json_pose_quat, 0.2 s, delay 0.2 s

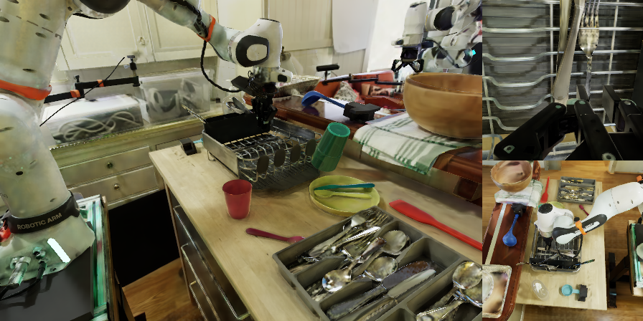R 680 114 131, 0 14 -99, -3 99 14, 19. Camera 187 -644 428, 41 80 -44, 87 -48 -5
{"arm": {"position": [0.680, 0.114, 0.131], "rotation": [0.001, 0.013, -0.997, -0.071], "gripper": 0.019}}

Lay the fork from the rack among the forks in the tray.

{"arm": {"position": [0.675, 0.124, 0.092], "rotation": [0.001, 0.014, -0.997, -0.072], "gripper": 0.020}}
